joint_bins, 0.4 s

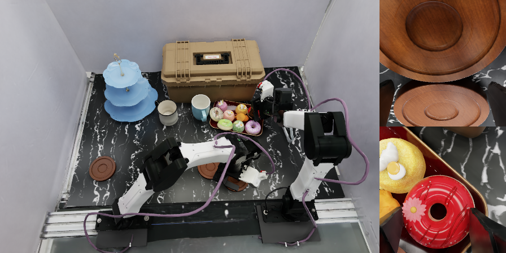R joints 0 106 53 13 -22 -16, 446 -261 42, 72 36 -60, 44 -90 -1, 59. L joints -68 127 99 -58 6 53, 162 -83 28, -6 -11 -99, -85 53 0, 88. Camera -163 50 934, 52 0 -86, -4 -100 -2

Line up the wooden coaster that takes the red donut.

128 107 137 98 128 128 130 128 128 122 134 128 128 249
